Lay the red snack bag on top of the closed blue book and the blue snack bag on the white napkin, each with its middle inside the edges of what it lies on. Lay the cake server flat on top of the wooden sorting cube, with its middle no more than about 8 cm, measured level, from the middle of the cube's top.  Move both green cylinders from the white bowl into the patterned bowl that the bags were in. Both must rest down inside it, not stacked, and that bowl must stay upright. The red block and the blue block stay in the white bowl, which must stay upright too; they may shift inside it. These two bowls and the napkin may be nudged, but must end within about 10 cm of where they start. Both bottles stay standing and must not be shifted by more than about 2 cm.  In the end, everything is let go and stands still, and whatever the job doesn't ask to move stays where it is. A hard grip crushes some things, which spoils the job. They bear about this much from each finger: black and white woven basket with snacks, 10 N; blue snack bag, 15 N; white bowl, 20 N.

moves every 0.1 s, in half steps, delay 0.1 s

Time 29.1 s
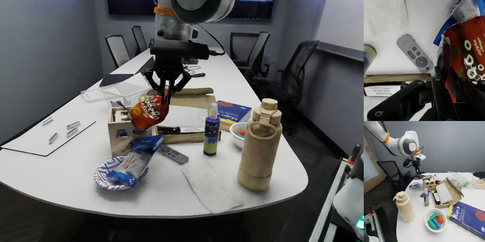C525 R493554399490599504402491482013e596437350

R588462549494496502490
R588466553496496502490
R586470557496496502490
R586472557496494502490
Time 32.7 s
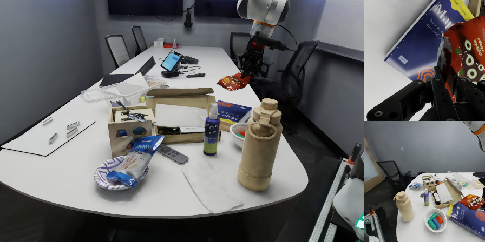C525 R575561494477597497404477484014e584453383

R475600527498494506490
R477574525500496506490
R481564523502496506490
R483556521504496506490
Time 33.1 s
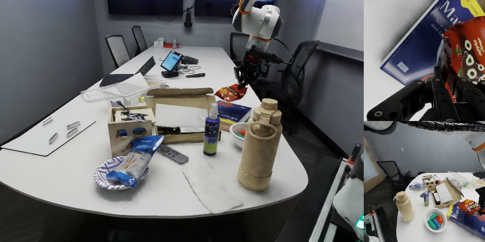C525 R573574495477597494404476484014e581460390

R483552519504496506490
R487540520504498506490
R489538518504498506490
R489534520504498506490
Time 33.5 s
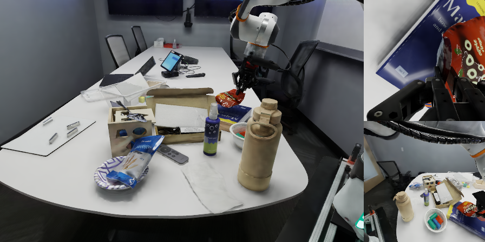C525 R572580495476597494404475484014e579462392

R491532518504496506490
R491532518504496506490
R491530518504496504490
R491530518504498504490
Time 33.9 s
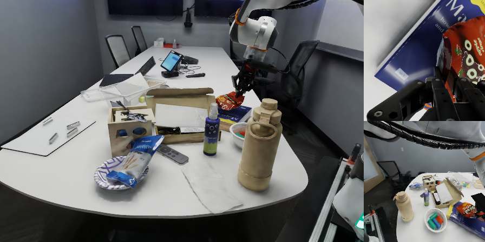C525 R572583495476597494405475483014e579464393

R491528518504498504490
R491528518504498506490
R493524518504498506490
R493518518504498506490
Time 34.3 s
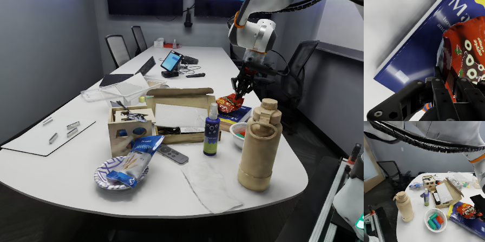C525 R572586495476597494404476483014e578465393

R493514518502498506535
R491512518502496506535
R491510518504496506534
R491510518502496506525
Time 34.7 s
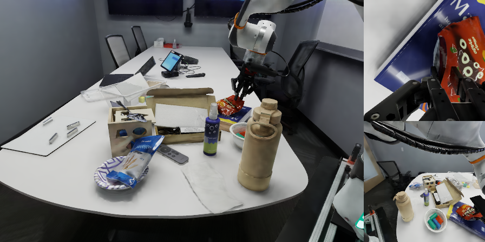C525 R572586495476597494405475483027e578466394

R493510516502498504517
R496510512502498502508
R498506506
hold
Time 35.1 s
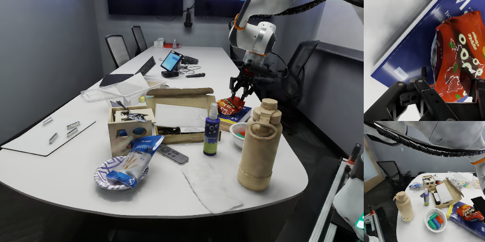C525 R571588497474596495405473482048e578467395

hold
R500496498
R500496498
R500498496
R500498496
R500498496
R500498496
R500498496
R500498496
R500498496
R500498496
R500498496
R500498496
R500498496
R500498496
R500498496
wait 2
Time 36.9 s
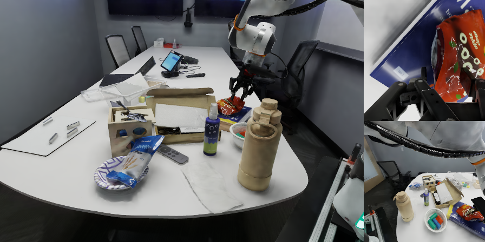C525 R571588497474596495405473482048e578467396

hold
hold
hold
hold
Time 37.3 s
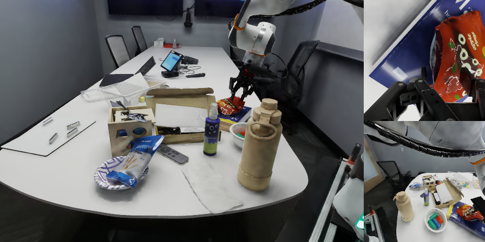C525 R571588497474596495405473482048e578467395

hold
R508480502
R512462504
R524442497
R534428489498500502500
R530420447494498504500
R521416411494498508500
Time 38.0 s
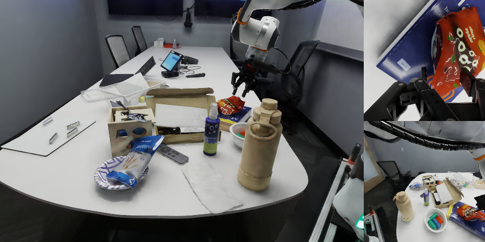C525 R573581498473596497405473482048e580463393

R494428392494496510500
R468440387494494512500
R454452392496494512500
R449462404498496510500
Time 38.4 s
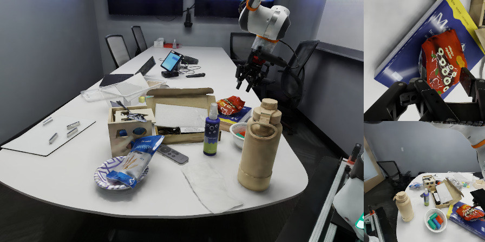C525 R572571486468595495407467482048e585453384

R447466412498498508500
R447468418498498508500
R445468422498500508500
R445468426498502506500
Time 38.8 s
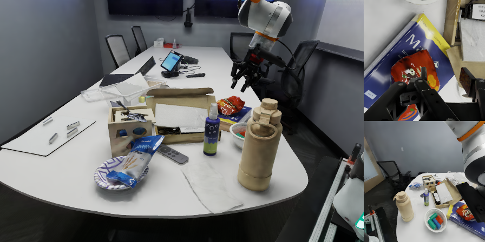C525 R562567473462592493410461479048e590446375

R442468430498502506500
R440468432498502506500
R436468434498502506500
R436468434500502506500
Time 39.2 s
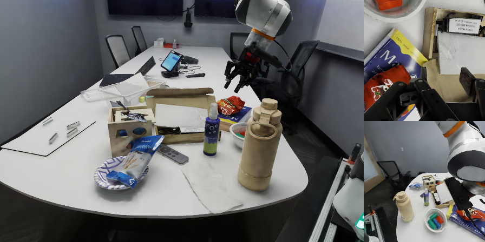C525 R552564462458590492412457478048e595441368

R436468434
R436468436500504506500
R438468436498504506500
R438468438498504506500
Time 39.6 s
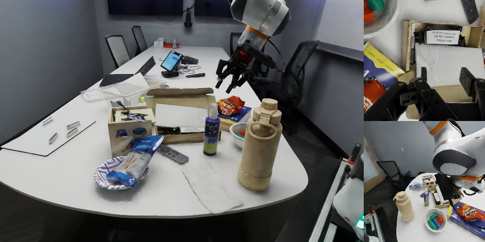C525 R542561452455589491414454478048e600438362

R438468440500504506500
R438468440500504506500
R436470440500504506500
R434470440498504508500
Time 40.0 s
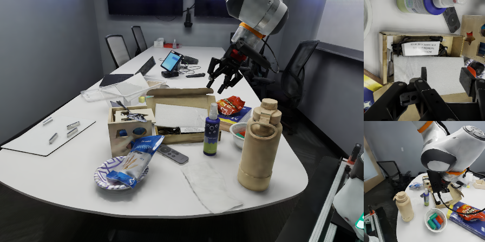C525 R531558442451587491416451477048e605437358

R434472442498504508500
R432476442498504508500
R432480440498506510500
R430484439498506510500
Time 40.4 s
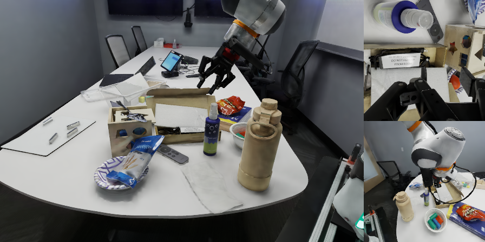C525 R521556431448585490418448476048e608436355

R432492438498506510500
R434500438498504510500
R434504438498504510500
R438512440500502510500
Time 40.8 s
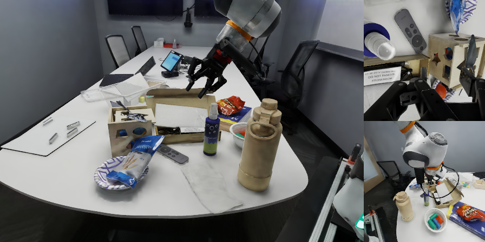C525 R511556420444582489421443477048e608435353

R440520440500502510500
R442526442500500510500
R444536444502500508500
R446546448502500506500
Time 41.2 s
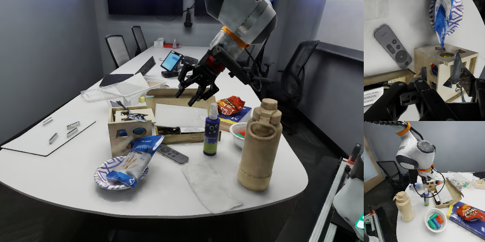C525 R503558408439579488424438479048e606435352

R446554450502500506500
R448562452502498506500
R450564456502498506500
R451560466504500506500
